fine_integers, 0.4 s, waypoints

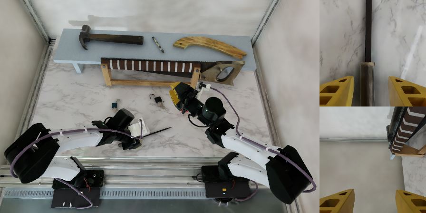R 279 -81 239, 72 69 1, 1 0 -100, 41. L 163 63 16, 15 -51 -85, -95 -32 2, 33. Camera -178 8 958, 47 -5 -88, -4 -100 3
27897,-8103,23890,-14712,6251,-6368,4107,16281,6345,1580,22206,-15886,6208,3324

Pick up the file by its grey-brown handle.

27895,-8104,23882,-14713,6252,-6367,4044,16770,6175,262,22611,-15917,6177,3236
